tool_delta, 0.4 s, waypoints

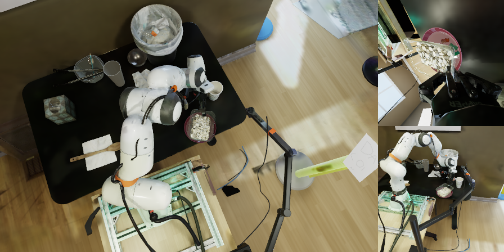R 88 1287 475, 18 79 -59, 11 58 81, 12. Camera 1341, 0 95 30, 100 0 0

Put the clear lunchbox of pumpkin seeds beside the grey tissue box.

R491471462490499503501
